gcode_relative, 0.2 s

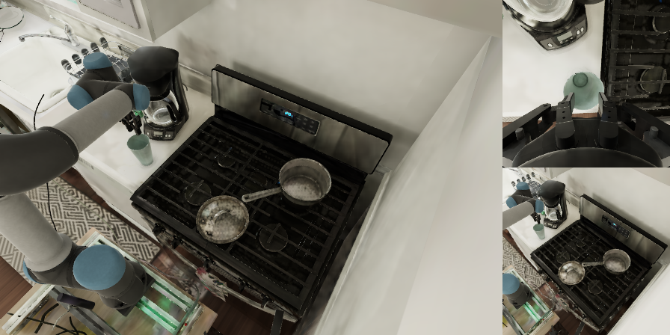R 427 313 196, 0 -13 -99, 3 -99 13, 38. Camera 16 -482 1036, 49 31 -82, 54 -84 1

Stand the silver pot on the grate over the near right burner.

G91 G1 X9.2 Y-54.9 Z1.0 A-0.2 B-0.2 C0.6 S38.1
